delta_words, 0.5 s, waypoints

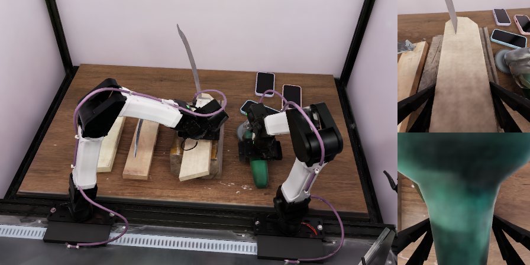R 200 1021 914, 1 94 34, 100 -2 2, 87. L 7 931 967, 9 67 74, 99 0 -12, 81. Camera 1045, 0 70 71, 100 0 0

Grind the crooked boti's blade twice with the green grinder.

R right 1 up 50 near 11 tipnear 3 ccw 1 tipright 1 open 1 L right 0 tipaway 0 open 7
